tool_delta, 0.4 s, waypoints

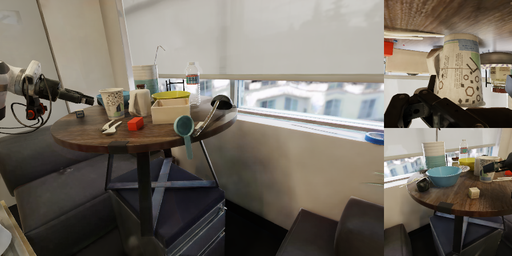R -382 130 710, 82 42 40, -45 4 89, 88. Camera 206, -2 34 94, 100 5 0

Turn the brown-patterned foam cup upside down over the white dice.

R479494572497494504501
